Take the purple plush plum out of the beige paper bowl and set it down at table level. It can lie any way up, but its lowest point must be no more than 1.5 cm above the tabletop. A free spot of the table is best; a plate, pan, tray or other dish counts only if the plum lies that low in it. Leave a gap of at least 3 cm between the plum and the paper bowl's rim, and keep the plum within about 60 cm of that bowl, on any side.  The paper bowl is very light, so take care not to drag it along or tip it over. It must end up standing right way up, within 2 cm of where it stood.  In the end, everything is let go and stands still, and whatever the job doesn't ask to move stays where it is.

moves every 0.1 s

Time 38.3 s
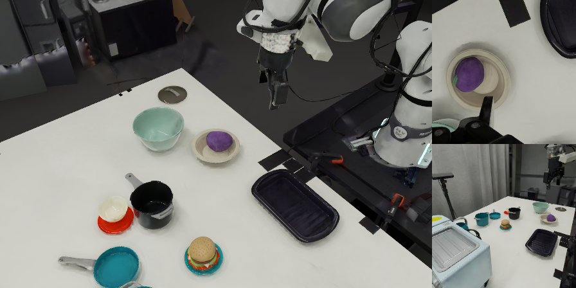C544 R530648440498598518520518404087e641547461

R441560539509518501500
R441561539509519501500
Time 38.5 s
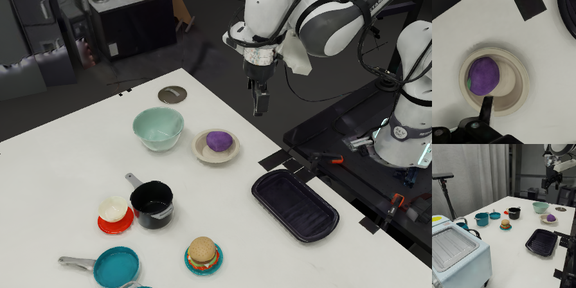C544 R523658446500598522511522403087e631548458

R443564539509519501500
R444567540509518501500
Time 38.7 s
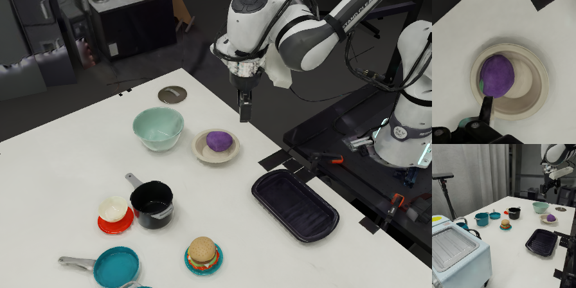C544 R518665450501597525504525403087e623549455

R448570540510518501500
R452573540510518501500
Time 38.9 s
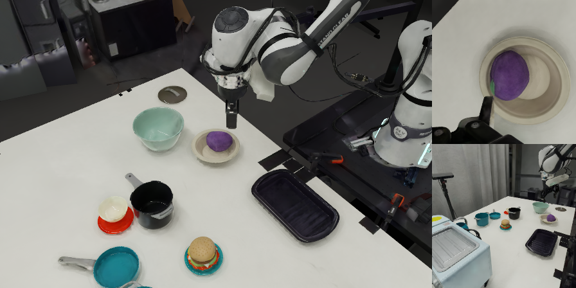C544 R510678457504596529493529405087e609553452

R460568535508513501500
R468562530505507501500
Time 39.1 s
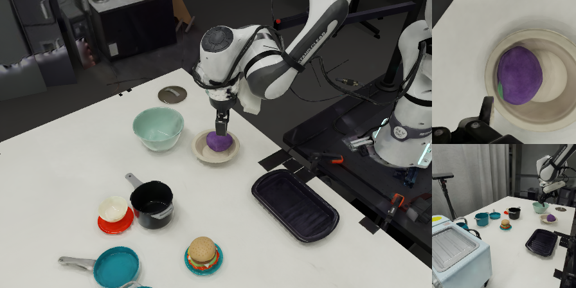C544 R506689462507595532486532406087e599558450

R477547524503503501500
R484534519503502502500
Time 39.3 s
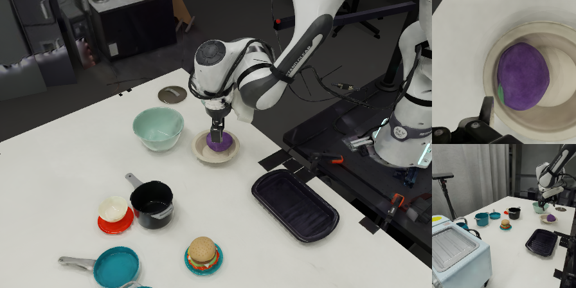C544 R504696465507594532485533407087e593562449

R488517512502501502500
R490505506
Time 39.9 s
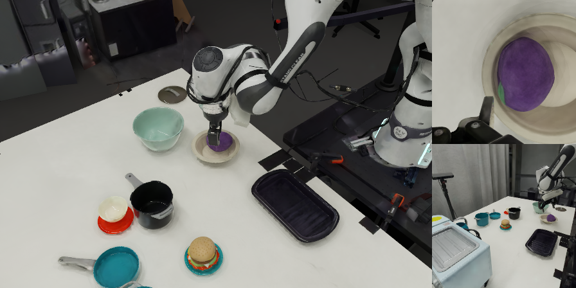C544 R502701467507594533485534407087e590565449

R496497503
R497498503
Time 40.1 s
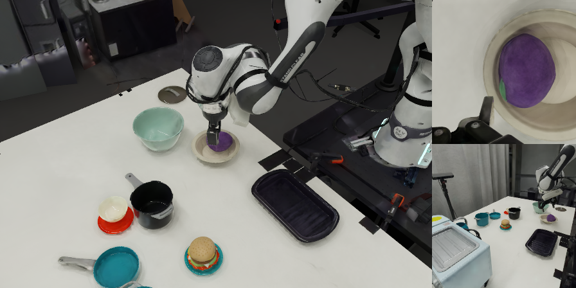C544 R501700467506594534484534407087e590565449

R499499502
hold
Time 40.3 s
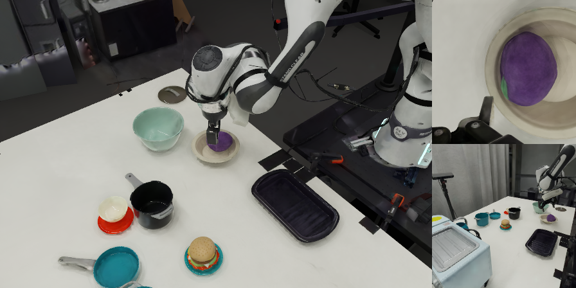C544 R501700468506594534484534407087e590565449

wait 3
R500513505
R500526510
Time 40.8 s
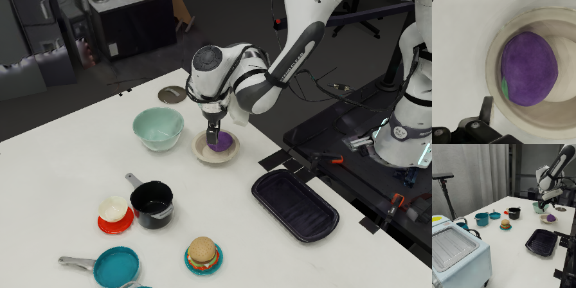C544 R501701468506594534484534407087e589565449

R500543516
R502555521
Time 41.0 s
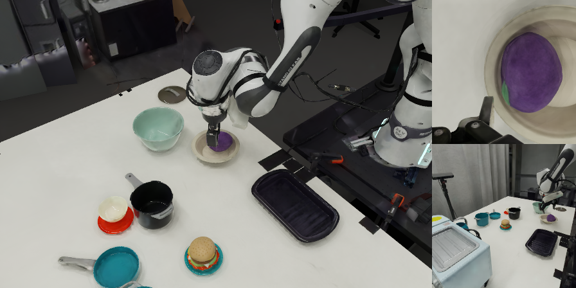C544 R501706471506594534484534407087e586568449

R502554520
R502548517
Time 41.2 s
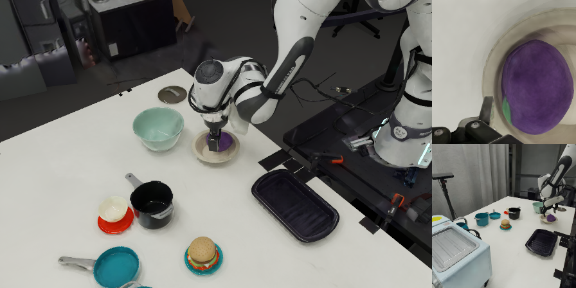C544 R501713473506594534484534407087e583571449

R500534511
R497521507
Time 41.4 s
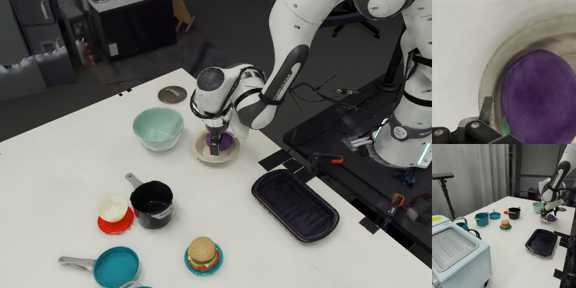C544 R503721476507594534484534407087e579575449

R496510503
R496503501
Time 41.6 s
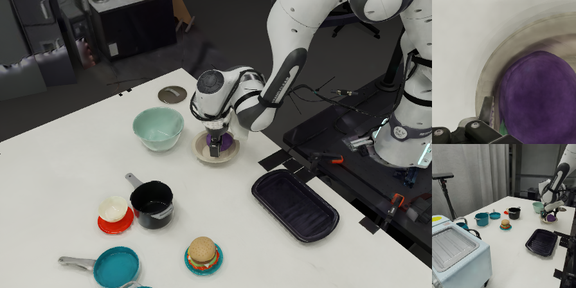C544 R502722476507594534484534407087e578576449

R496500501
R497500501
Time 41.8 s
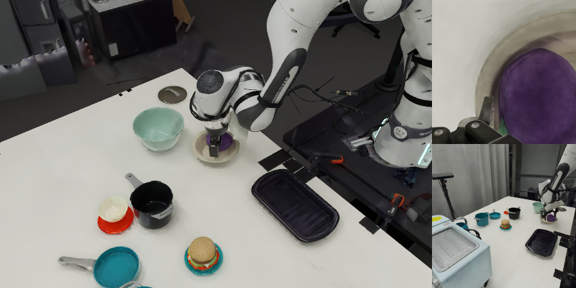C544 R502722476506594534484534407087e578576449

R498501501500500500460
R499502501500500500460
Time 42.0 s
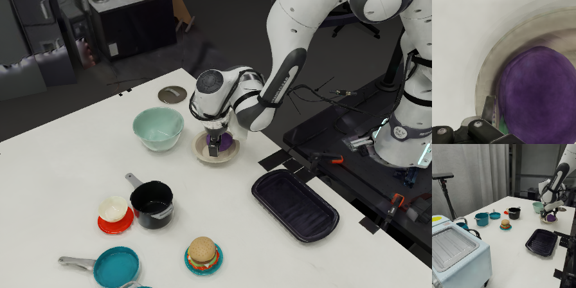C544 R502722476506594534484534407085e578576449

R500502501500500500460
R500502501500500500460
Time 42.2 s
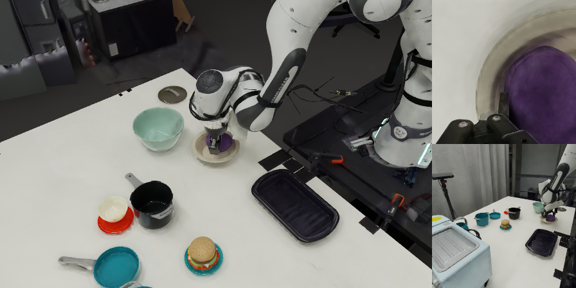C544 R501722476506594534484534407065e578576449

R500501500500500500460
R500501500500500500460
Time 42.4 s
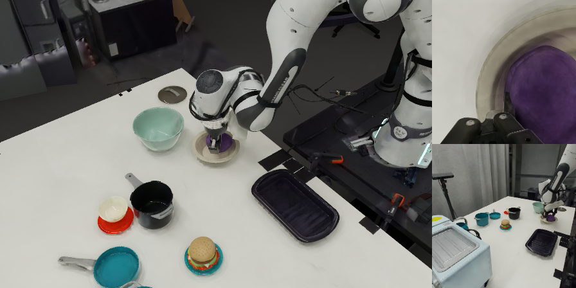C544 R501722476506594534484534407058e578576449

R500501500500500500460
R500501500500500500460
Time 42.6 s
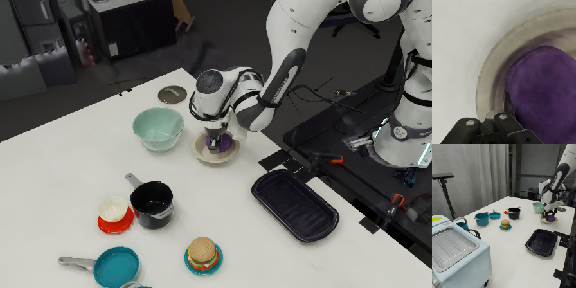C544 R501722476506594534484534407058e578576449

R500495499
R500490497
R500477492
R501465487
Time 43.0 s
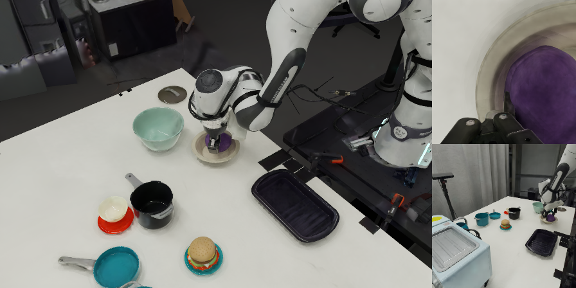C544 R500721476505594534484534407058e578576449

R502451474
R505441461
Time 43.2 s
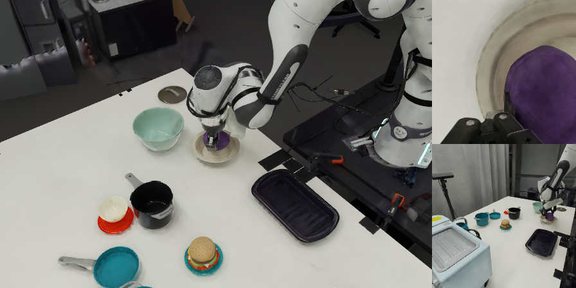C544 R499716473504594534484534407058e581573448

R506440440
R508445424
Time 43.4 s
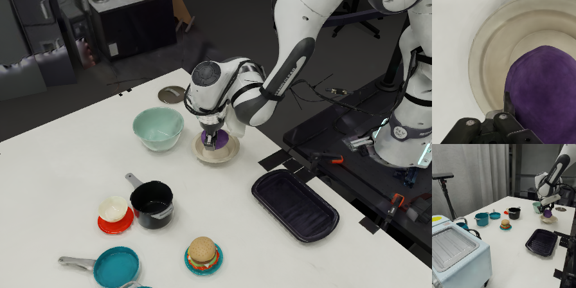C544 R498708465504594534484535407058e584570446

R508463412
R508479407499502497490
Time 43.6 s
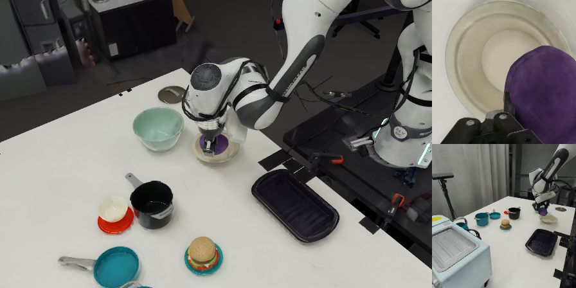C544 R498703452503594535485535407058e587568443

R508503411499502497490
R506521418499502497490
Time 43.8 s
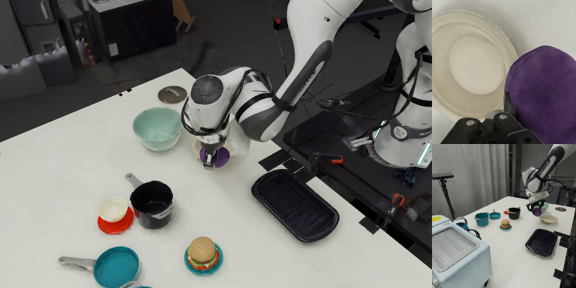C544 R498703438503594534485534407058e588569439

R504538436500502497490
R502548451500503496490
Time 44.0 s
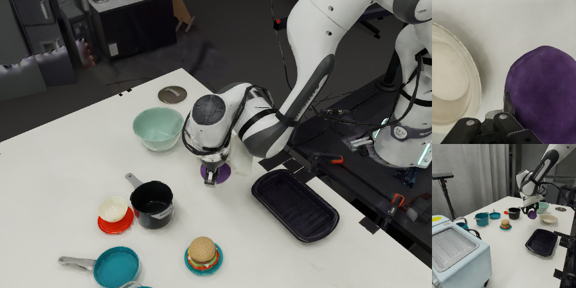C544 R499708428503594534485534407058e586572435

R500547469500503496490
R498543480500503497490
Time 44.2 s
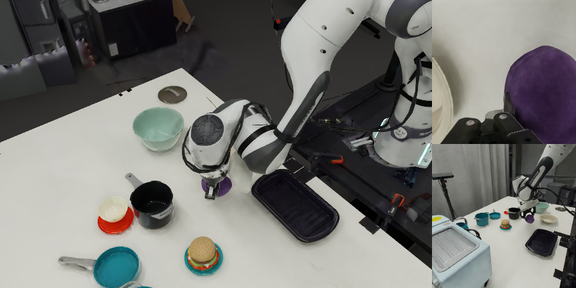C544 R500716424505593535485536408058e582577432

R498530488
R498519491
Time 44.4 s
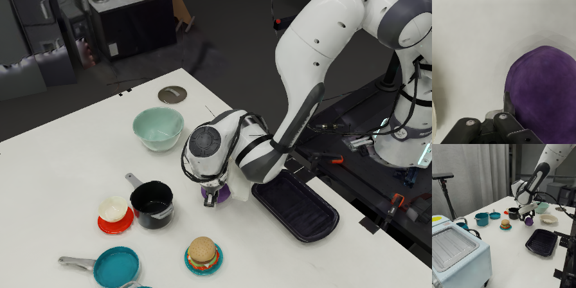C544 R499722424505593536485536408058e580581430

R499507491
R500500492
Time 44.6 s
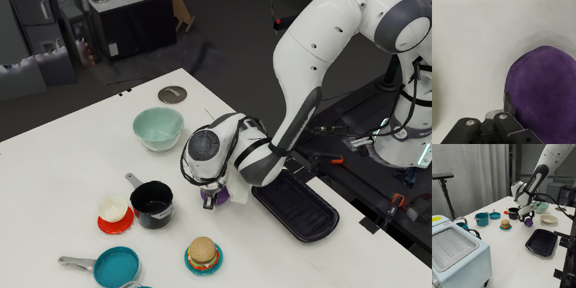C544 R499723424505593536485536408058e579582430

R501499492
R503499493
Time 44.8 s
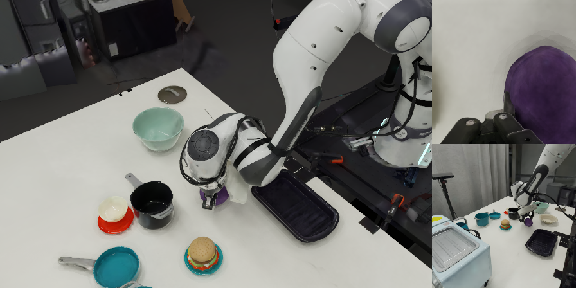C544 R498723423505593536485536408058e579582430

R504500493
R504500493
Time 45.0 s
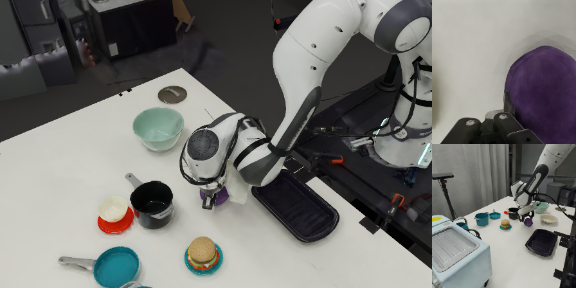C544 R498723423505593535484536408058e579582430

R503499494
R503499495
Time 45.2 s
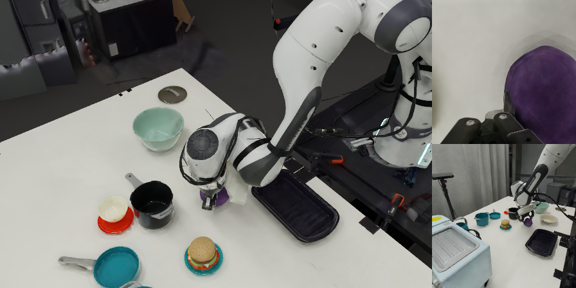C544 R498723422506594534483535408058e579582429

R503499497
R502499499
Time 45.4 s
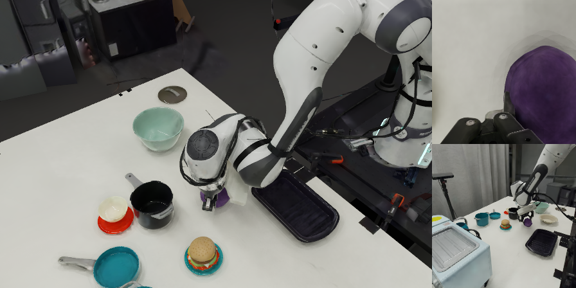C544 R499723421506594534483535408058e579582429

R502499501
R501499502
